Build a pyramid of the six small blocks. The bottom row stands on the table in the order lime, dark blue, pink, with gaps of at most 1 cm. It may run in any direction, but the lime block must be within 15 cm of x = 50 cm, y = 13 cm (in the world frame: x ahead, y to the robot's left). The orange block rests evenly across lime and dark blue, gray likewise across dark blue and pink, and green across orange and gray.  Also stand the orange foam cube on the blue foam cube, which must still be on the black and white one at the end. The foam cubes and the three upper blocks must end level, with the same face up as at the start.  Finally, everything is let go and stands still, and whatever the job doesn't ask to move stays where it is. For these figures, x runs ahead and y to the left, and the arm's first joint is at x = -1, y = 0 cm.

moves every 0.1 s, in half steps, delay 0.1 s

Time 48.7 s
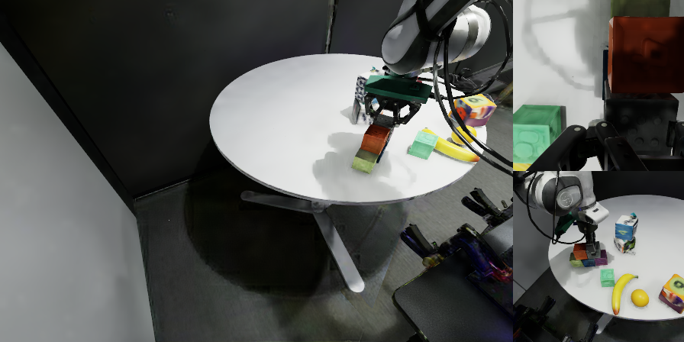C545 R583618399500600500418500557045e611475317

R504492499
R507492500
R507494500
R506494498
R504496495
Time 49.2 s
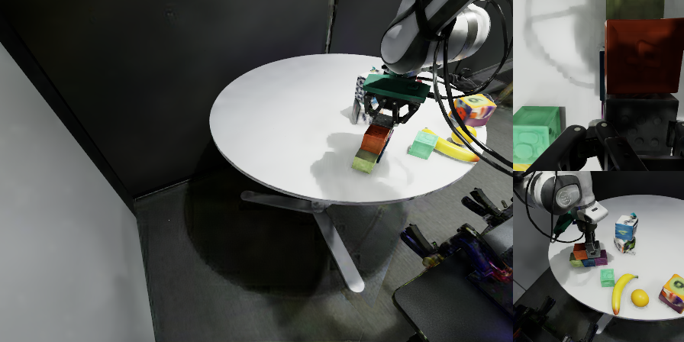C545 R583617400500600501419500558045e611474317

R503498493
R503500493
R503502493
R501502494
hold
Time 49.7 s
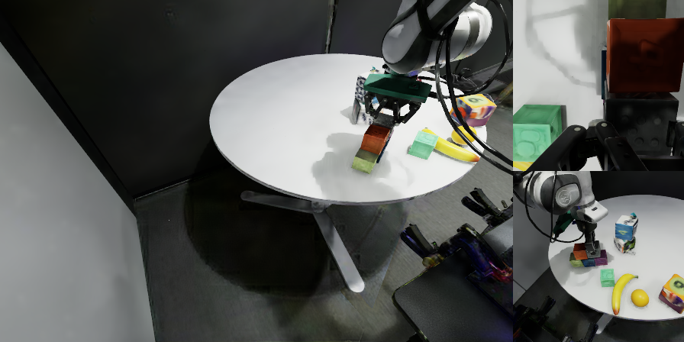C545 R583617399501600501418500558045e611474316

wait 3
R498500504
R497502507
R497506507
R497510507
R497512507
R497514507
R497514507500500500540
R497514507500500500540
R497514507500500500540
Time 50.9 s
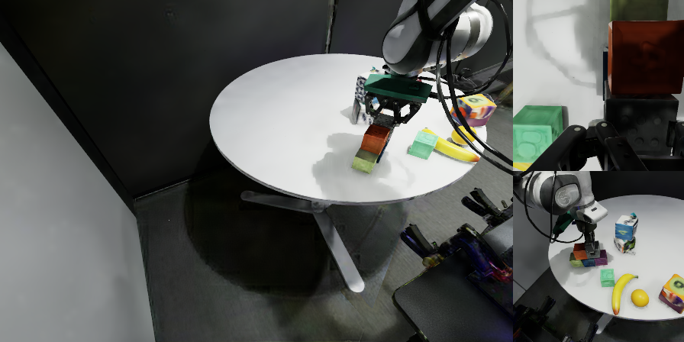C545 R583617399501600500418500558049e611474316

R497516507500500500535
R497496507500500500527
R496476508500500500518
R509436506500500500509
R524400500
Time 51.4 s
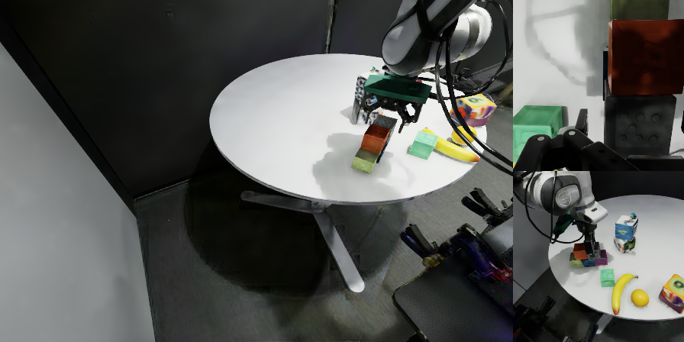C545 R583617399501600501418500558087e612473316

R558370486
R587352470497502502500
R611372453497504502500
R625398441495504503500
R618460438495504503500
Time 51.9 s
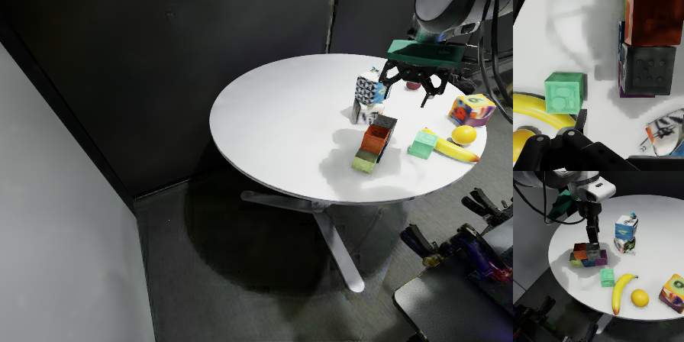C545 R595598401502600502419500558088e622466307

R606512442
R580570453
R557608470
R532612482500496500500
R518606494
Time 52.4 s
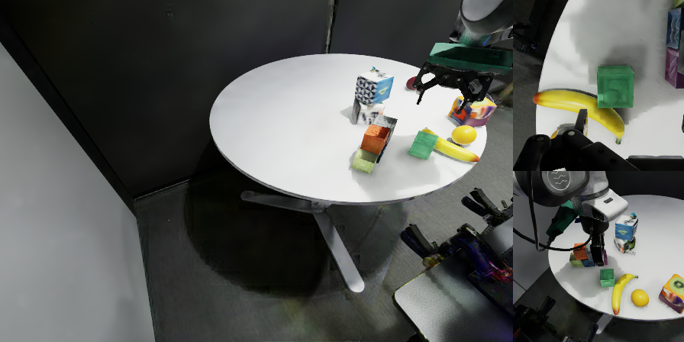C545 R612603392501600500421500561088e630463303

R508578504
R503556508
R501530509
R501510512
R499500513
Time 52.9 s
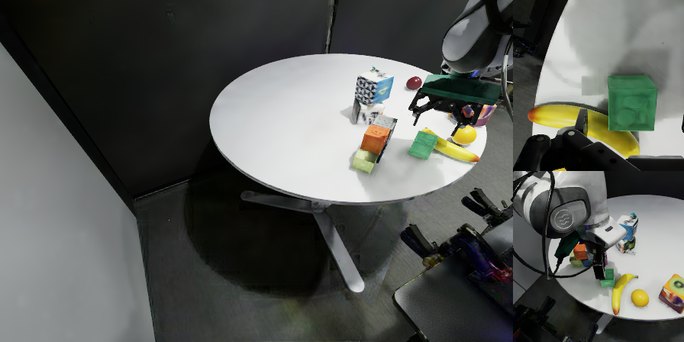C545 R614616390503600500421502561088e623467311

R498496514
R498496514
R499496513
R500498510
R502500506
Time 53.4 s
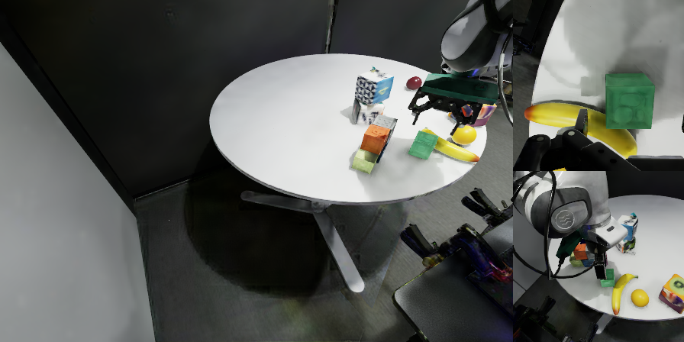C545 R614616392502600501420501560088e623468311

hold
hold
hold
hold
hold
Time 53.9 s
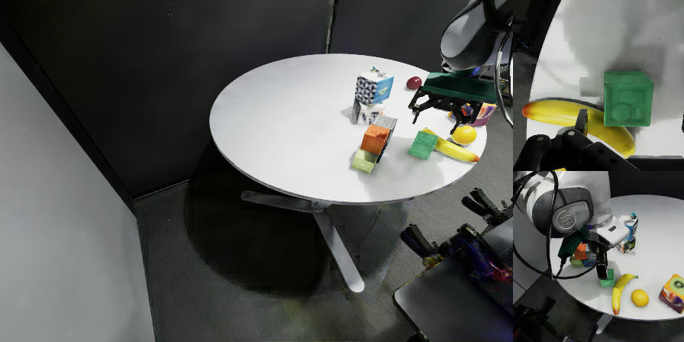C545 R614616392501600501420500560088e623468312

hold
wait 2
R499530498498502501484
R499560498498502501484
R500580500500500500487
R503588505
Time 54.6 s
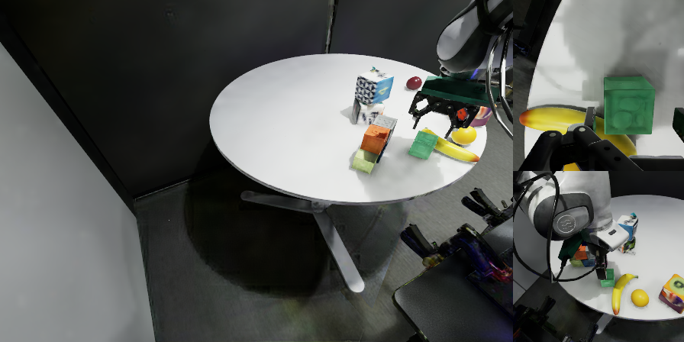C545 R613620391499600499420500560073e622469314

R505574507
R504556509
R504530512
R502512513
R503502510
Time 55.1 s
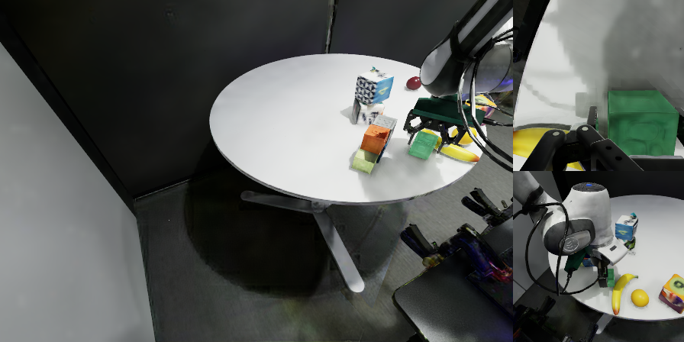C545 R613631391501600499420501560071e617476322

R501498509
R502498506
R501500504
R502500503503500500460
R503500500500500500460
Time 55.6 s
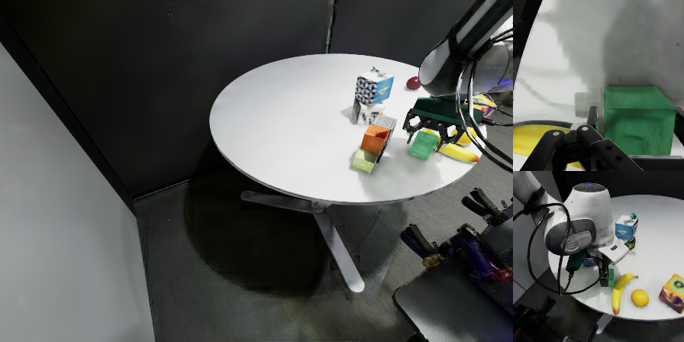C545 R613631392500600500420500560069e617476323

R503500498500500500460
R500500497500500500460
R500500497500500500460
R500500497500500500460
R500500497500500500460
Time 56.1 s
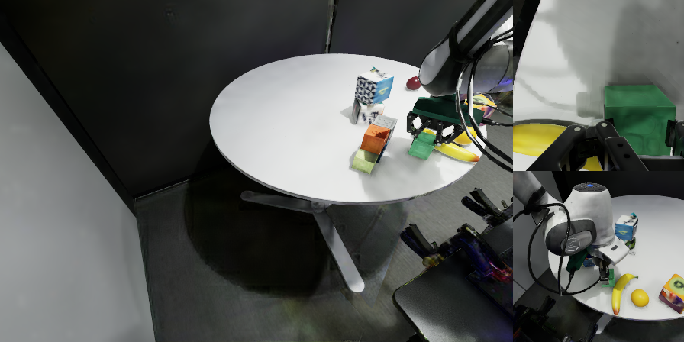C545 R614631392500600500420500560045e618476323

R500500497500500500460
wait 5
R500502497
hold
hold
R500482497
R500464497
R500426497
R501388494
R501366487
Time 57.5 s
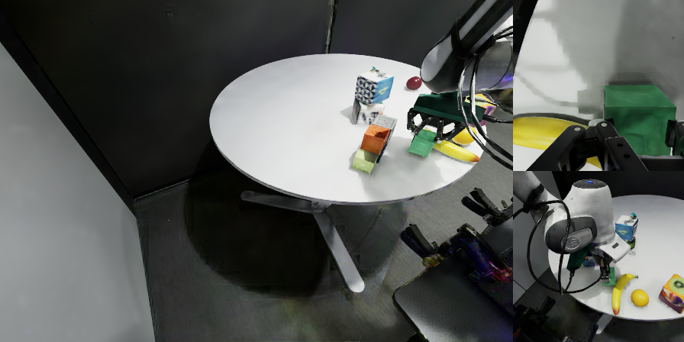C545 R614628394500600501419499559045e619474321

R499358478
R475362471496502501490
R452368467
R405392467494502499490
R373412470496500498490
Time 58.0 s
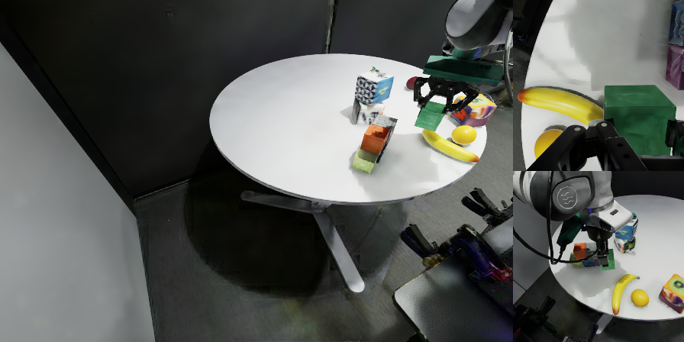C545 R610606396499600502418498558045e626465307

R353446476
R348474483495502493490
R380506490495504493490
R412528496494504492490
R452538502494506492490
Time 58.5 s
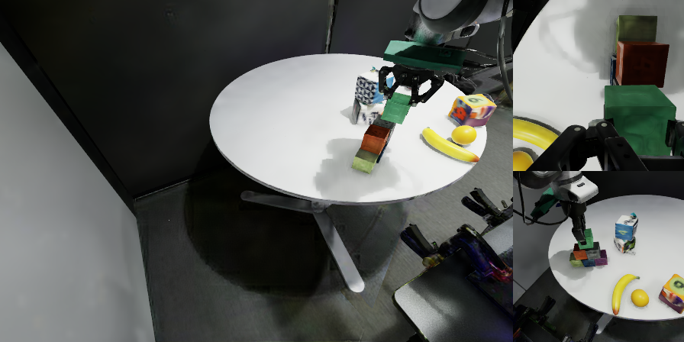C545 R583597392497600502417497555045e624464302

R476540505495508493490
R489526505497508495490
R493512505499508496490
R493502505500506497490
R492496503500506497490
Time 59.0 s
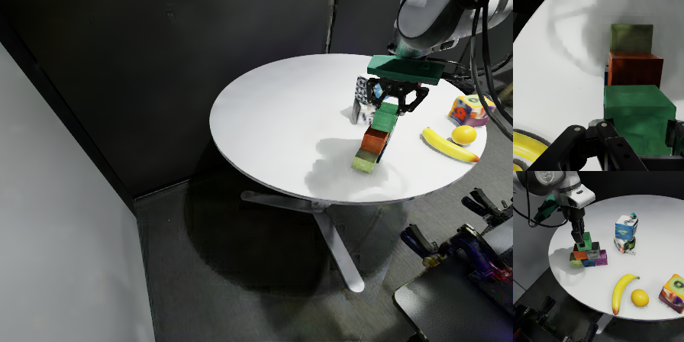C545 R579603392500600500417500556045e618467306

R492496503500506497490
R494496502500506497490
R496498501
hold
hold
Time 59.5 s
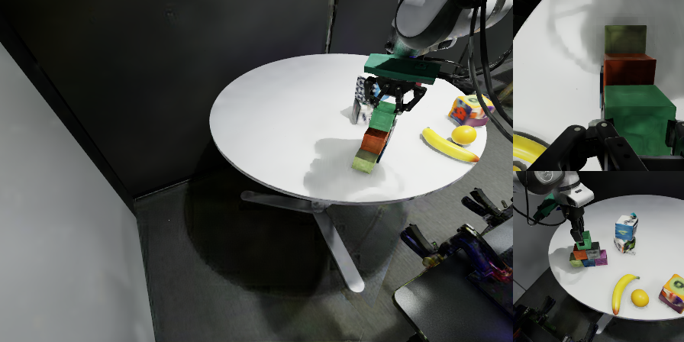C545 R577603392500600500418499558045e618467306

R507500500
R507500500
R507498500
R503498498
hold
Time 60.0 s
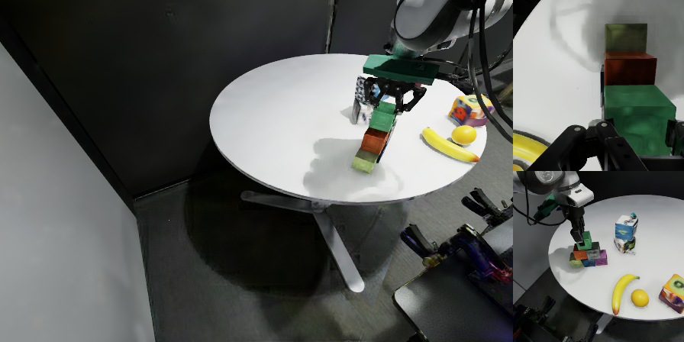C545 R578603392501600501419500558045e617467307

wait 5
R500504503
R498508504500502503490
R498510504
R498512504
R498512504500502503540
R496510505500502503540
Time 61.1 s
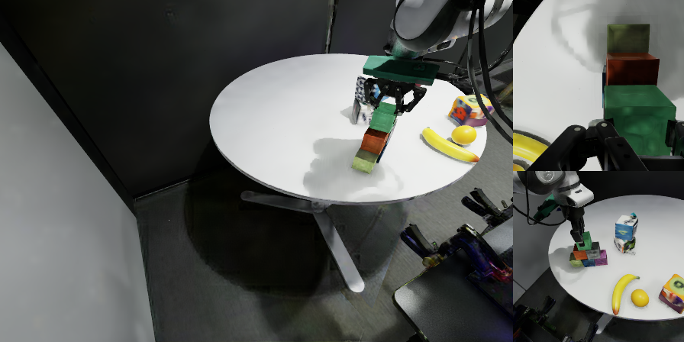C545 R578604392502600500418501558045e617467307

R496508505500502503540
R496506505500502503535
R496488505500502503527
R496468505500502503518
R503440505500500503509
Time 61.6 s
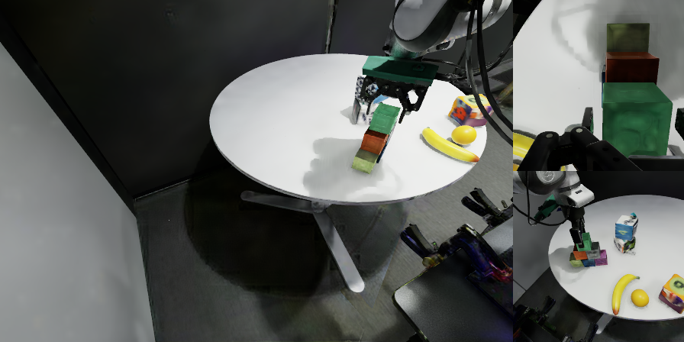C545 R578603393502600500418501558083e617467307

R512416504
R555416515501492502500
R595424526501486502500
R635452539500476503500
R658476547500466503500
